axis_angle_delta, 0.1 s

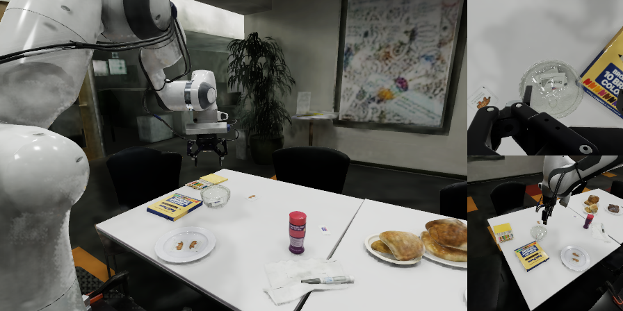R 642 187 188, -1 0 -100, -55 83 0, 88. Camera -108 -440 509, 79 54 -28, 56 -83 -3

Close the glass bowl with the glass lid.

position: -1.3 -0.2 0.3; rotation: -0.27 0.22 0.94 0.5; gripper: 8.7
